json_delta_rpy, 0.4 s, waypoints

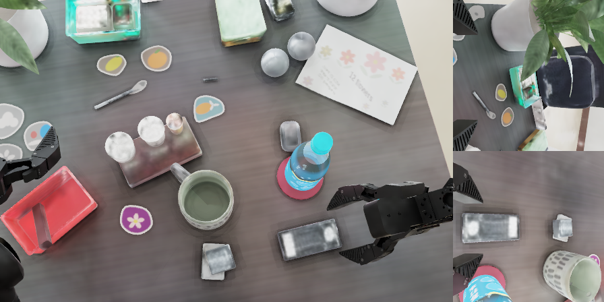R 266 -164 82, -7 50 -86, 99 14 1, 72. L 474 345 187, 78 -22 -59, -26 -97 1, 108. Camera 182 41 967, 27 -2 -96, -9 -100 0

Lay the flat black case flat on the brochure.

{"right": {"position": {"x": -6.4, "y": 36.8, "z": -63.5}, "rotation": {"roll": 0.0, "pitch": 0.0, "yaw": 0.1}}}
